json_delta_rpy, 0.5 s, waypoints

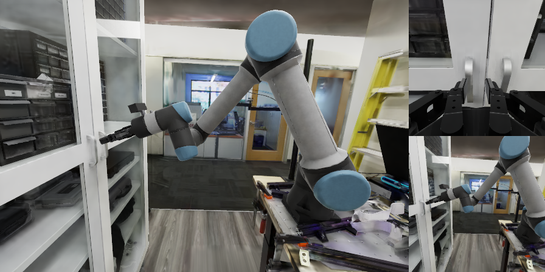R 740 20 21, 93 5 -37, 6 -100 0, 28. Camera 383 581 166, 3 -98 -20, -100 -5 5

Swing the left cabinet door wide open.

{"arm": {"position": {"x": 5.4, "y": 10.2, "z": -16.6}, "rotation": {"roll": 0.6, "pitch": -1.1, "yaw": 0.0}}}
